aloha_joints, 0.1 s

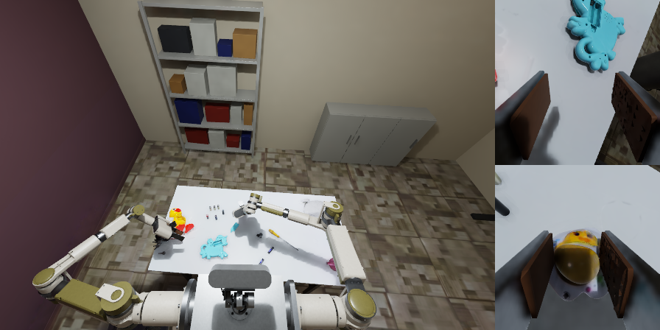R joints -15 87 -72 51 66 48, 570 13 109, 48 17 -86, 45 -89 8, 33. L joints 17 16 -102 -127 66 38, 377 358 135, -11 -68 -73, -75 -42 51, 47. Camera -73 -5 1317, 65 -1 -76, 1 -100 2
[0.289, 0.271, -1.786, -2.219, 1.149, 0.672, 0.56, -0.254, 1.511, -1.261, 0.889, 1.155, 0.838, 0.40]

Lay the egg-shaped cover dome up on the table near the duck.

[0.258, 0.402, -1.782, -2.190, 1.099, 0.783, 0.68, -0.231, 1.437, -1.294, 1.054, 1.066, 0.570, 0.25]
